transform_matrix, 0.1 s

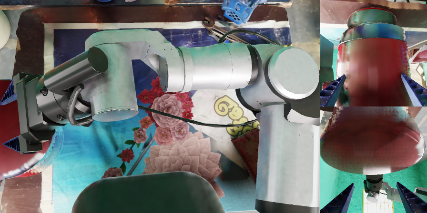R 276 217 314, -6 70 -71, -100 -8 1, 77. L 270 349 166, 7 -82 -56, 100 8 0, 103. Camera 148 -13 977, 20 -10 -98, -10 -99 8
right matrix: 0.051 -0.997 -0.059 0.276 -0.710 -0.078 0.700 0.217 -0.702 0.006 -0.712 0.314; gripper: 0.077
left matrix: -0.047 0.997 0.067 0.270 0.563 0.082 -0.822 0.349 -0.825 -0.001 -0.565 0.166; gripper: 0.103

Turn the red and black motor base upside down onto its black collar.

right gripper: 0.078
left matrix: -0.037 0.998 0.055 0.268 0.561 0.066 -0.825 0.349 -0.827 0.000 -0.562 0.167
